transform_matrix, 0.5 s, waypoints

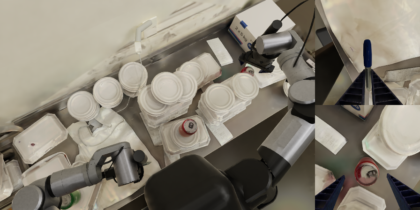R 361 -648 147, 15 -23 -96, -83 -55 0, 91. L 226 62 124, 0 -1 -100, 98 -22 0, 13. Camera 140 10 1059, 29 -16 -94, -49 -87 0
right matrix: 0.530 -0.834 0.153 0.361 -0.801 -0.552 -0.234 -0.648 0.280 0.001 -0.960 0.147; gripper: 0.091
left matrix: 0.217 0.976 -0.002 0.226 0.976 -0.217 -0.005 0.062 -0.005 -0.001 -1.000 0.124; gripper: 0.013

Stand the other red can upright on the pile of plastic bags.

right matrix: 0.533 -0.833 0.148 0.358 -0.800 -0.554 -0.232 -0.649 0.275 0.005 -0.961 0.099; gripper: 0.092
left matrix: 0.216 0.976 -0.003 0.226 0.976 -0.216 -0.006 0.062 -0.006 -0.002 -1.000 0.125; gripper: 0.005
